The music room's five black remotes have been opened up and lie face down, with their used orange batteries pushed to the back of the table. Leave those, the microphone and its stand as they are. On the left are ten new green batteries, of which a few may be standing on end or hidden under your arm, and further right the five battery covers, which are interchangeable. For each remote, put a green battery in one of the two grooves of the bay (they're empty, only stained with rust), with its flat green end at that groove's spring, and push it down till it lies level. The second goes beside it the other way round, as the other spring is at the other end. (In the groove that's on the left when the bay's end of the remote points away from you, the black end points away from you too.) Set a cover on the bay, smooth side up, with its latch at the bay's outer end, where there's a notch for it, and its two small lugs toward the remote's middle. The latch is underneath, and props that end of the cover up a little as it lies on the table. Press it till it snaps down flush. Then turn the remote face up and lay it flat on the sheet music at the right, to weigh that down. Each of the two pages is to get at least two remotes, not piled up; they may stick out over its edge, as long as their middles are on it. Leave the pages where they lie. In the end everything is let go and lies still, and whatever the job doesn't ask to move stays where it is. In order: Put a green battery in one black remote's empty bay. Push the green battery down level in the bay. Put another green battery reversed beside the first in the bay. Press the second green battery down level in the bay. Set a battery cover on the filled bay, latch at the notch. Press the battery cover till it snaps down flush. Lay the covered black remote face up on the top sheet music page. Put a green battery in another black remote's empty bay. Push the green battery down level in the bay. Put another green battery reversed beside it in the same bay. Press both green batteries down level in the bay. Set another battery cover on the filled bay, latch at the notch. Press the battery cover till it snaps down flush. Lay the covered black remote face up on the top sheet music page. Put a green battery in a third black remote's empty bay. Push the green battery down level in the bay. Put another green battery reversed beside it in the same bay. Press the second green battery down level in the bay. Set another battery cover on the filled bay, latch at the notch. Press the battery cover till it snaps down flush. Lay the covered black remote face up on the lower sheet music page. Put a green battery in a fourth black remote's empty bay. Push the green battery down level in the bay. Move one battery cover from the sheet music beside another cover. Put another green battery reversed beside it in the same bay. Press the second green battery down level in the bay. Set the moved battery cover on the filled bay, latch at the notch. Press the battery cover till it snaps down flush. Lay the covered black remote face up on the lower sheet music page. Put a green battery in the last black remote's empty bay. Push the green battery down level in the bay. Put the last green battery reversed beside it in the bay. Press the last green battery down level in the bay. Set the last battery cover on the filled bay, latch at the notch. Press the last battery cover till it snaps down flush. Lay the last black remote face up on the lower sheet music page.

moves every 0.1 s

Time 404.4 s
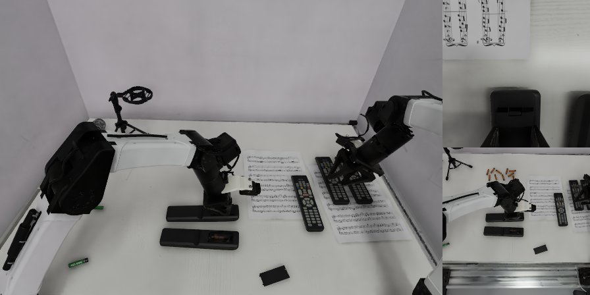C541 R577638373451587501413451501044 L504661367531595502499502400030

hold
hold
L501488500501500498514
L503476502503500496510
L503474502503500495507
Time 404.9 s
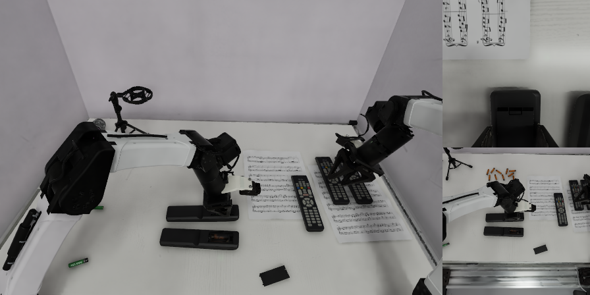C541 R577638373451587501413451501044 L504661367531595502499502400041

L503471502504500495500
L500471502503500495500
L498471502503500496500
L495472502502499497500
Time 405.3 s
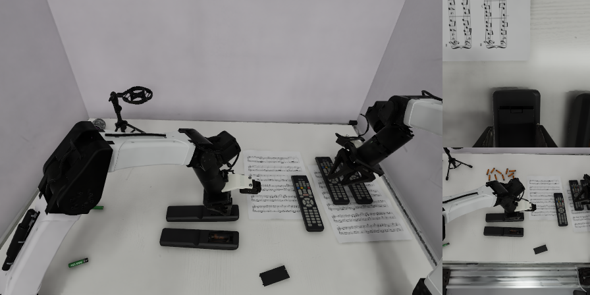C541 R577638373451587501413451501044 L504660367532595503499503400041

L493474502
L493476501
L494477502
L496477502502499497470
